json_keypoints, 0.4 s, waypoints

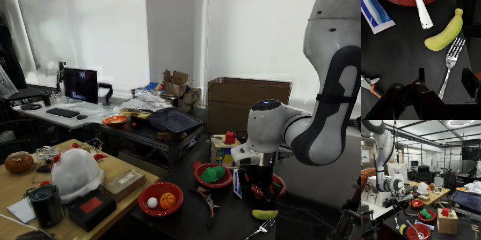R 430 86 116, -2 -13 -99, -100 -3 2, 55. Camera 247 611 586, 69 -63 -35, -67 -74 0
{"arm": {"points": [431.5, 101.9, 235.3, 467.2, 87.1, 115.6, 392.0, 85.0, 117.1]}}

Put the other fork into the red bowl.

{"arm": {"points": [403.7, 175.9, 220.2, 434.2, 139.4, 103.9, 361.0, 155.6, 103.8]}}
